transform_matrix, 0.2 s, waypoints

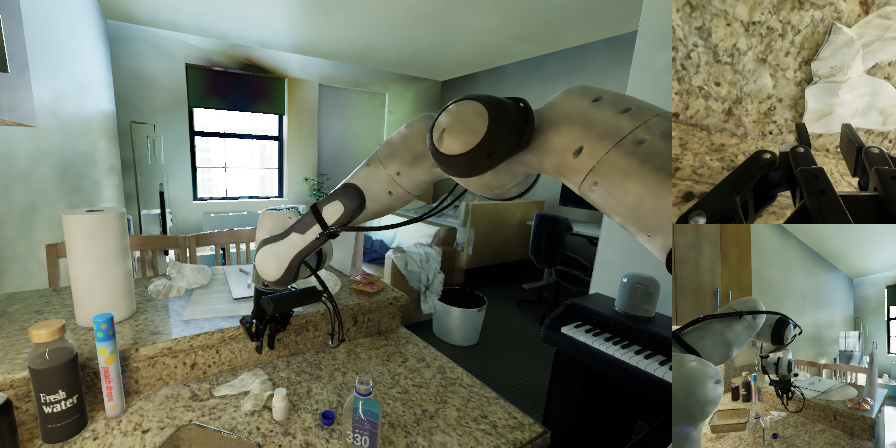R 704 251 88, 7 7 -99, -24 97 6, 29. Camera -4 465 539, 85 -49 -19, -49 -87 3
matrix: -0.969 -0.235 0.072 0.704 -0.230 0.970 0.075 0.251 -0.088 0.056 -0.995 0.088; gripper: 0.029

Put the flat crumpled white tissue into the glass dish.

matrix: -0.967 -0.248 0.058 0.709 -0.243 0.967 0.081 0.253 -0.077 0.064 -0.995 0.083
